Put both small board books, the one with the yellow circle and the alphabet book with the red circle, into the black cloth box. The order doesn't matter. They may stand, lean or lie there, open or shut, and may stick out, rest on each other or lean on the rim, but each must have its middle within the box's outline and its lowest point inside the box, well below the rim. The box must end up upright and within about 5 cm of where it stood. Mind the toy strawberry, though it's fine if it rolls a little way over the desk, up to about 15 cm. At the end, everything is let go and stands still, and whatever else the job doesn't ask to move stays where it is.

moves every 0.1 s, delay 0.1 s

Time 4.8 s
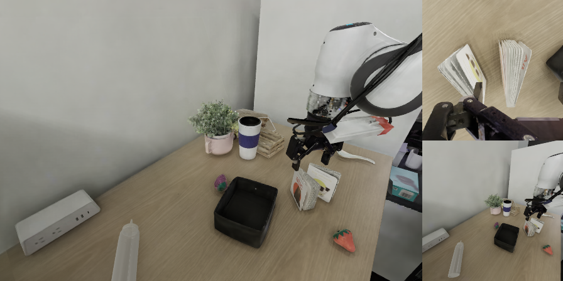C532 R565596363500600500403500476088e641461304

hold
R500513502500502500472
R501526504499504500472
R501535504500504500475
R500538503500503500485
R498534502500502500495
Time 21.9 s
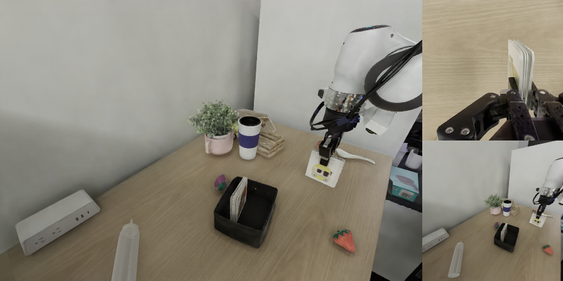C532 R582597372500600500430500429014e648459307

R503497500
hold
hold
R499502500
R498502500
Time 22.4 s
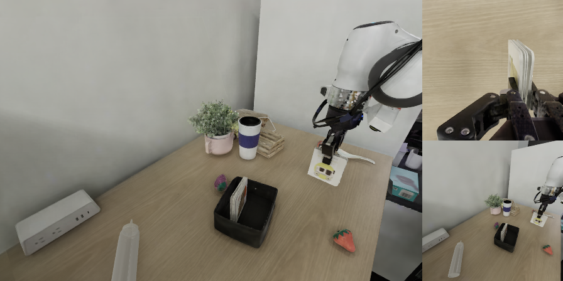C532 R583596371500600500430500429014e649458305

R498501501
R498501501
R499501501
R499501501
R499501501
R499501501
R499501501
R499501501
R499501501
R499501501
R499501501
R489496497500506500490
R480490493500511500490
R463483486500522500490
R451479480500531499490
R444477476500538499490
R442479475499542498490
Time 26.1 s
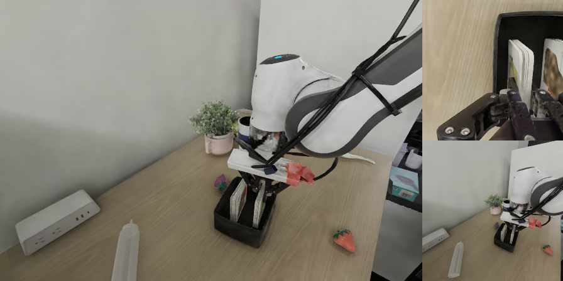C532 R530608347500600498411501545014e620477304

R494508504
R494505504
R495504504
R496504504
R496504504
R496504504
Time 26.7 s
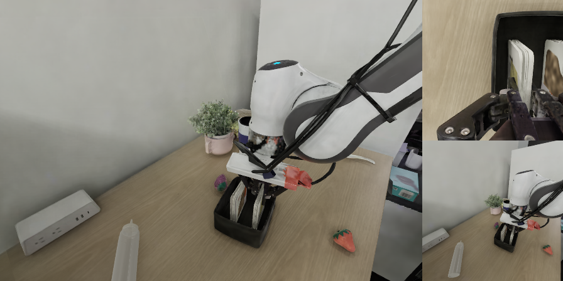C532 R529609347500600499411501546014e619478305

R496503503
R498503503
R499503502
R500503501
R501503501500499499526
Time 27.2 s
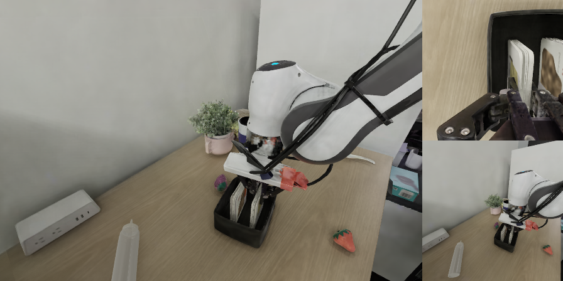C532 R528609348500600500412500547014e618479304

R501502501500499499526
R501495501500499499526
R501486501500499499517
R501468500500499500507
R503453499
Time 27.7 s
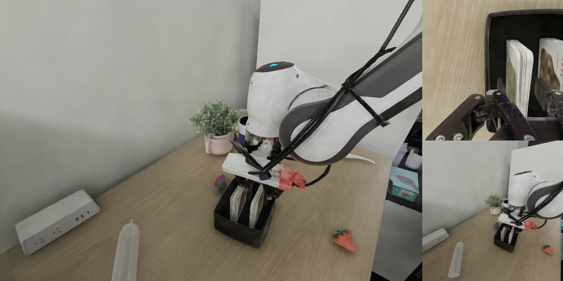C532 R527609349499600500412499547040e618478304

R507437497500499498540
R509425496499499498540
R511429495499499498537
R512438494499499498528
R512460493499499498518
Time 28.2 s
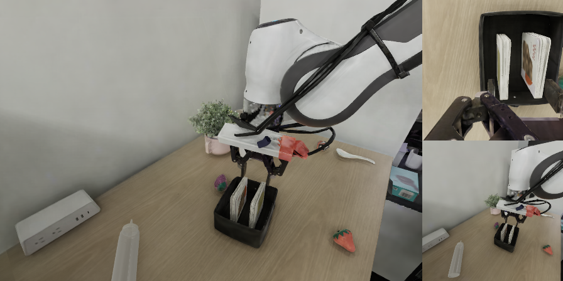C532 R525588350499600501412498547071e623472301

R512478492498499498509
R511490492
R511494493
R510494493
R510494493
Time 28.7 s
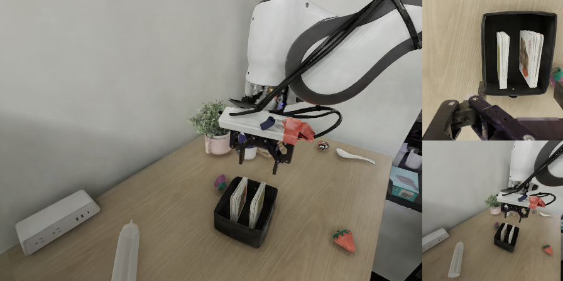C532 R526584350499600501412499547080e625469300

R509494494
R507494494
R505495495
R504497496
R503499497
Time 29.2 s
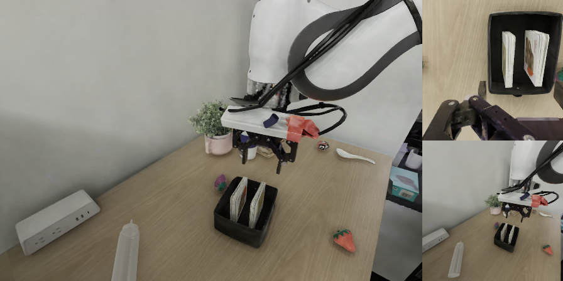C532 R528582348501600500412501547080e626469300

hold
hold
R499501501
R498501502
R497500502
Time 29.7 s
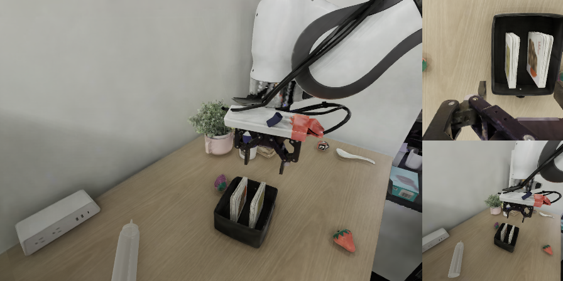C532 R529582348501600499411501547080e627468299

R497500501
R497500501
R497500501
R497500501
R497501501
R497500502
R498501502
R498501501
R498501501
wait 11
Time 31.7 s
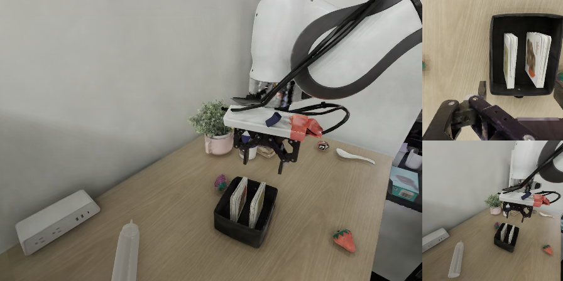C532 R528582348500600500411501546080e627468300

hold
hold
hold
hold
hold
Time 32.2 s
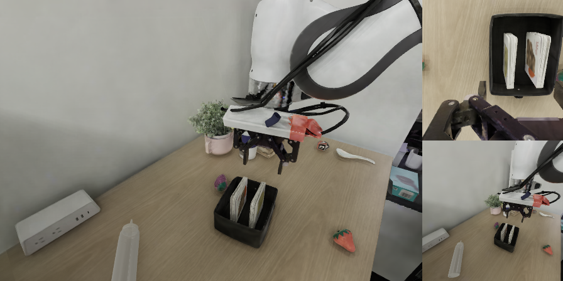C532 R528582348500600500411501546080e626468300

done
